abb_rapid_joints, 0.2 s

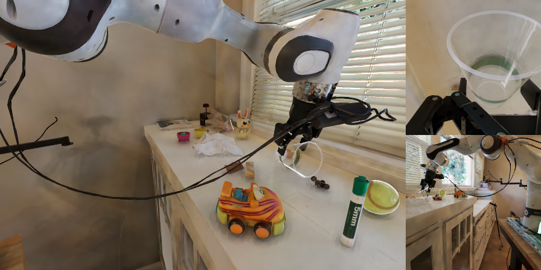R joints -24 45 1 -62 19 113 -93, 754 -243 58, 22 25 -94, -89 45 -8, 69. Camera 194 -461 263, 66 70 -28, 73 -69 -1
MoveAbsJ [-24.1,44.7,1.5,-62.0,19.1,112.8,-92.6], vmax, fine, tool0;
g_MoveTo 68.9;

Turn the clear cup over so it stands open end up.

MoveAbsJ [-19.1,38.5,-1.8,-65.6,10.4,112.2,-89.5], vmax, fine, tool0;
g_MoveTo 69.2;
